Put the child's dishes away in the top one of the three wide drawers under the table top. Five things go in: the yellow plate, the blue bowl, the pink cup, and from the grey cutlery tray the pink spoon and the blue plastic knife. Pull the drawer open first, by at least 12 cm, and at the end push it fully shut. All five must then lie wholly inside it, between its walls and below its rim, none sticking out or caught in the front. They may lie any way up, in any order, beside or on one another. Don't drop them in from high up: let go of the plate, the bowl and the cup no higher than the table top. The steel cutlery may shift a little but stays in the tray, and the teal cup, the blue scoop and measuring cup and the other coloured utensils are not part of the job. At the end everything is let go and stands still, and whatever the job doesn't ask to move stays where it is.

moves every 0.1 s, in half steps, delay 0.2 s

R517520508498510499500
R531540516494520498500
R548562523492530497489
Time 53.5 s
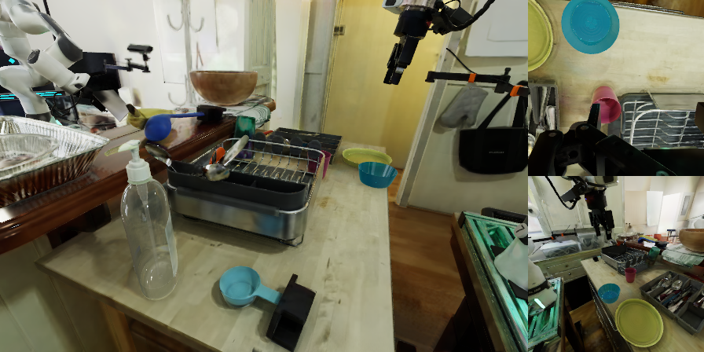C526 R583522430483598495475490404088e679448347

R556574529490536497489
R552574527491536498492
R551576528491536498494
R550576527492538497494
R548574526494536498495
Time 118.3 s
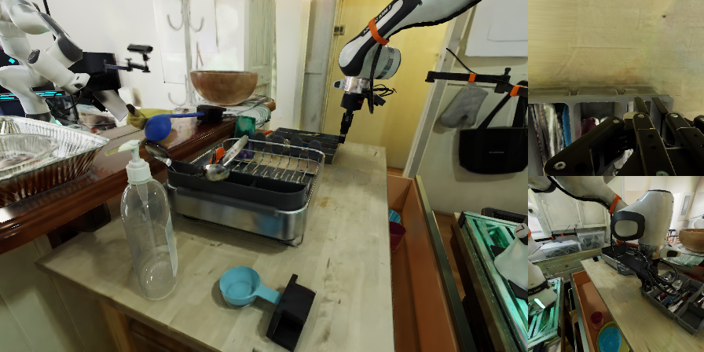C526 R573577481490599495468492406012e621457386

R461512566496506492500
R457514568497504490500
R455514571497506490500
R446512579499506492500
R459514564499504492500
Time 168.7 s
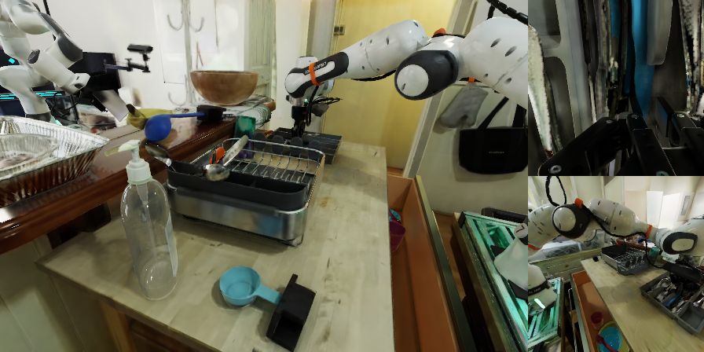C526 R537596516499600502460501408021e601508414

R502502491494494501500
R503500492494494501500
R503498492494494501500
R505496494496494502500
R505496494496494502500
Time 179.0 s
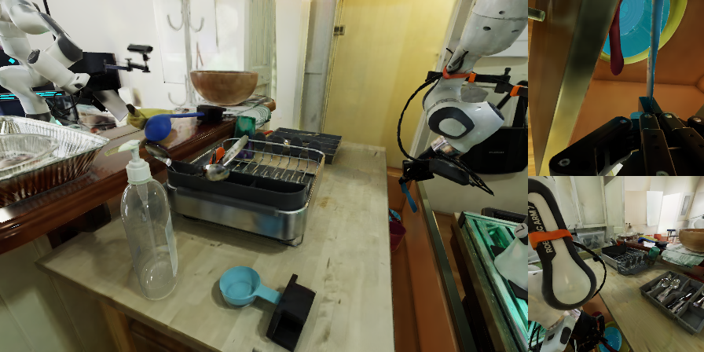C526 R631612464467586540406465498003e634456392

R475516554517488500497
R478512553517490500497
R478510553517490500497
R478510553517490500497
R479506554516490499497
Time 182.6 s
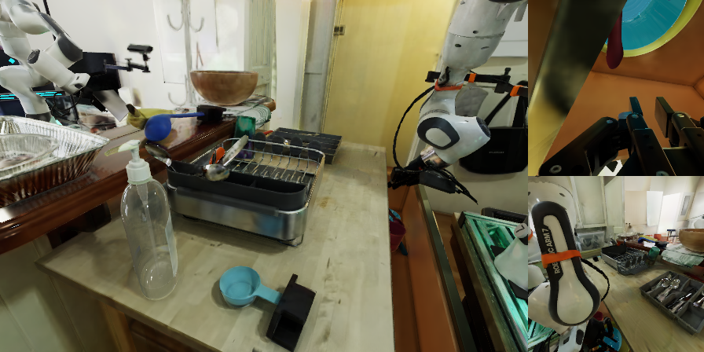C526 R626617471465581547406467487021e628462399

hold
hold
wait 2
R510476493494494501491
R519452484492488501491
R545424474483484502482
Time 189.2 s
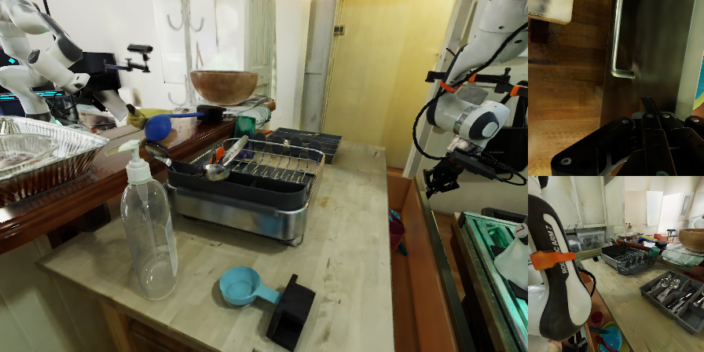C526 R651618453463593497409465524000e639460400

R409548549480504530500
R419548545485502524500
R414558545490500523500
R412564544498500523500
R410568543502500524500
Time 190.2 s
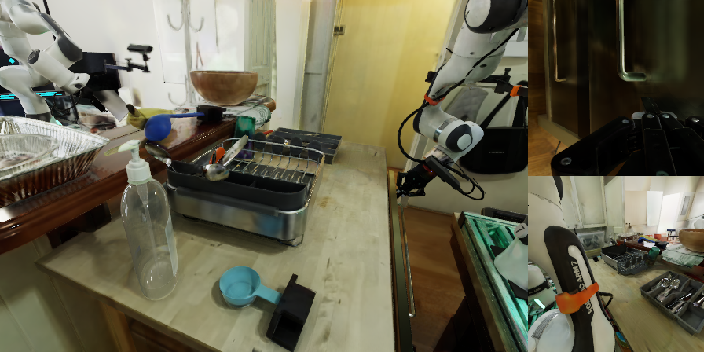C526 R625628464435576494426440530000e637475415

R430554530506498519500
R437548528504498515500
R443542523502498511500
R450536520501498508500
R459534514
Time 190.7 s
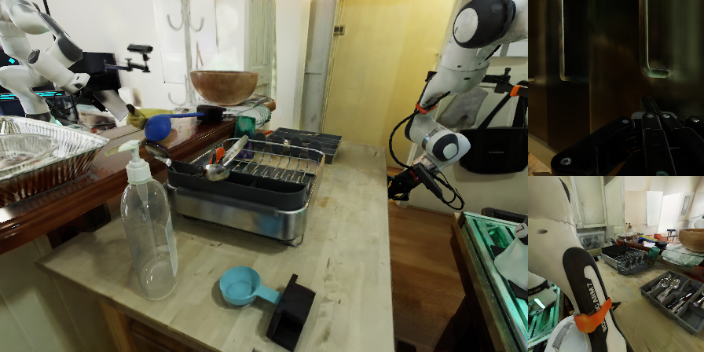C526 R616632468429570496432432527000e637481419

R463532512
R464532511
R464532511
R462532511
R459532512
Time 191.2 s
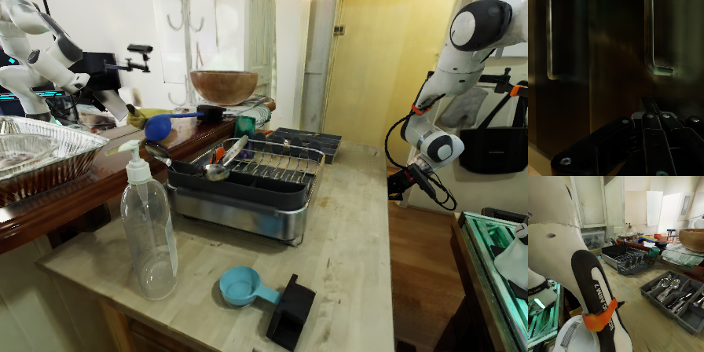C526 R612633470428569496433431526000e636483420

R463532510
R467532508
R472532507
R476532505
R476530505
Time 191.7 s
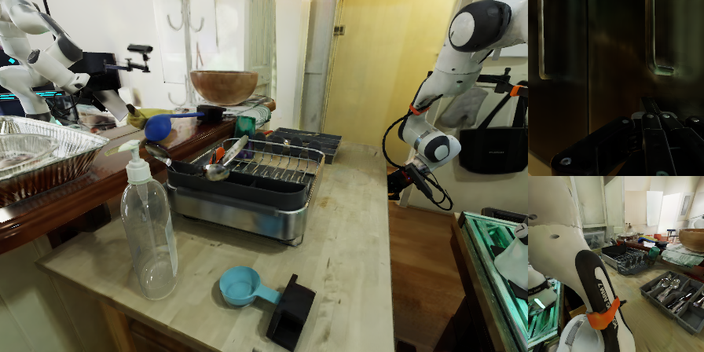C526 R609633471427568496433430526000e636484421

R478524503
R478516503
R476510505
R476506505
R476504505
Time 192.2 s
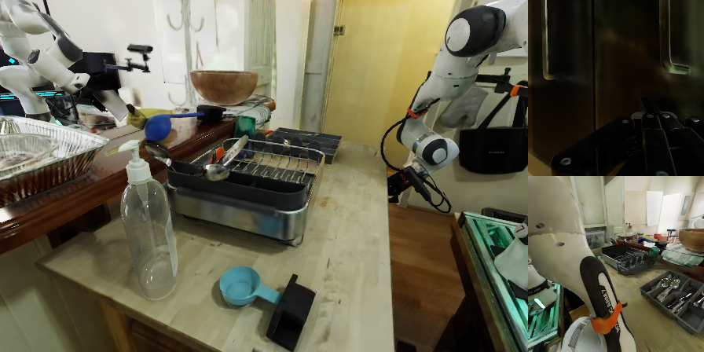C526 R609637471427568496433431527000e635486422

R502498494500500500500
R526492485498500499500
R552482474496500495500
R579474464496498492500
R597466453496498489500
R610438443490500480540
R615412436486500472540
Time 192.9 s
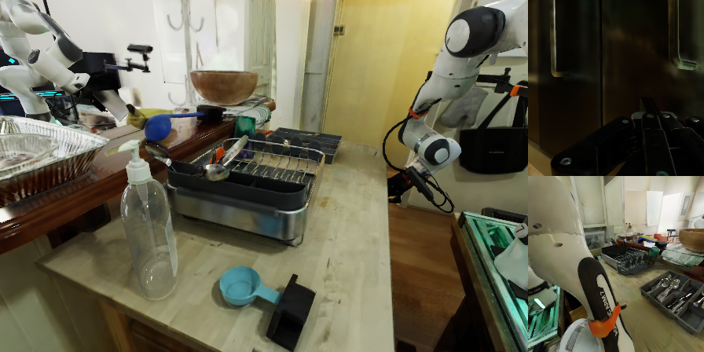C526 R615637470429571495431433527000e636484421

R601400438484500468540
R586400442485500466540
R554426448491500476540
R535456454493502482540
R526478459496502489540
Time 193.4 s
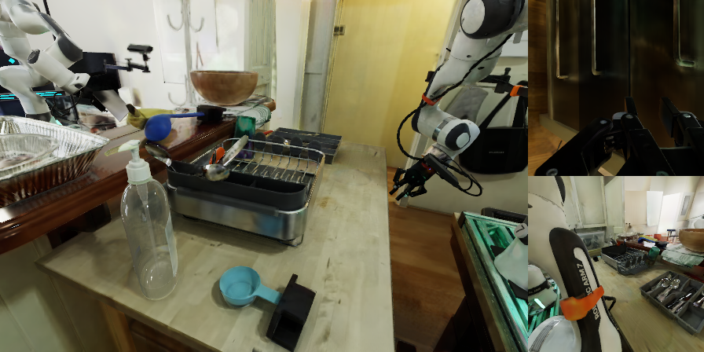C526 R630625466439579490423444530033e637475415

R526492462494500491540
R528494466496500492532
R530494470496500492524
R522490477499500494515
R512490487500500497506
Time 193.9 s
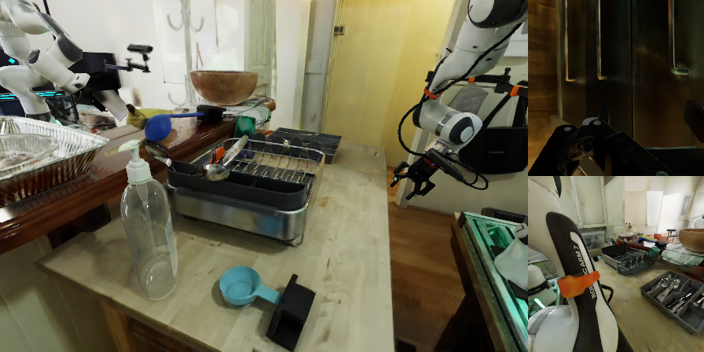C526 R632622462443581488420448531081e637470411

R505490494
R498494499
hold
hold
R500504503
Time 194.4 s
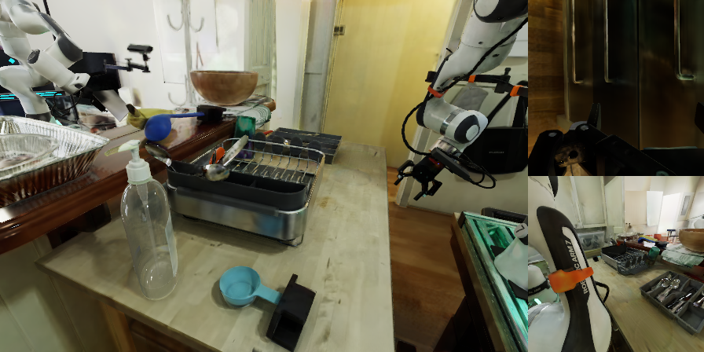C526 R634621460444582488420449532088e638468409

R502506501
R502506501
R502506501
R503504502
R502504501
R502504501
R502506501
R502504501
R502504501
R502504504
R502502504
R501502506
R501500506
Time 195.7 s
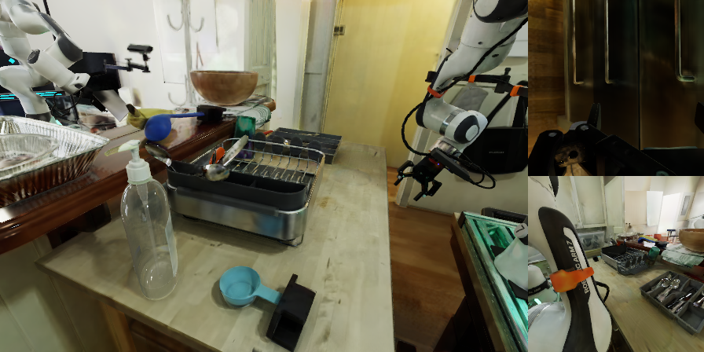C526 R634621460444582488420450532088e638468409

R501500506
R499500504
hold
hold
hold
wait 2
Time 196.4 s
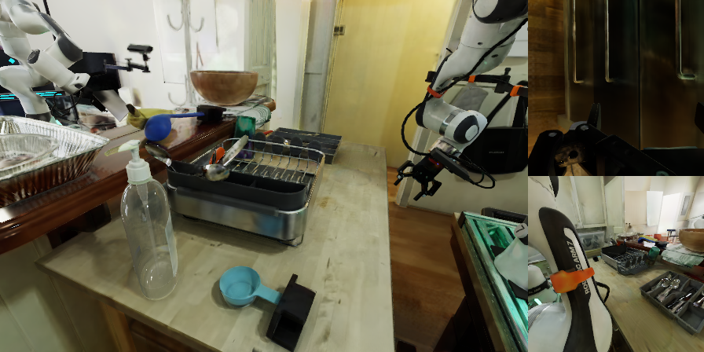C526 R634621461444582488419450532088e638469409

hold
hold
hold
hold
hold
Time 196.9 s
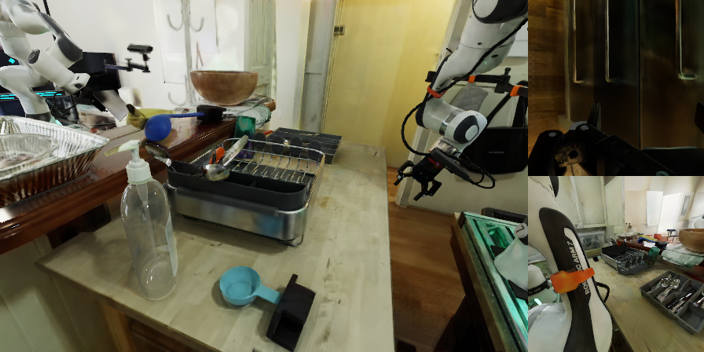C526 R634621461444582488419450532088e638469409

hold
hold
hold
hold
hold
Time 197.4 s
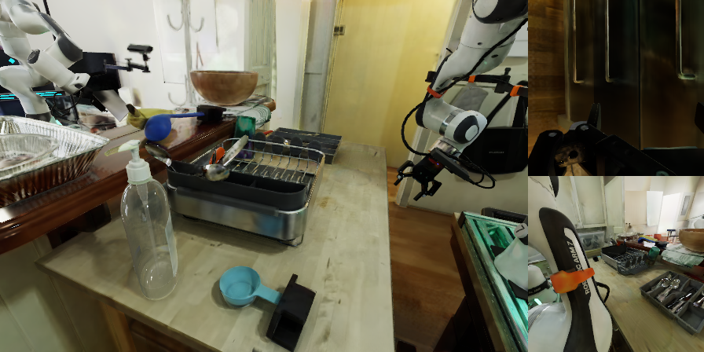C526 R634621461444582488419450532088e638469409

done
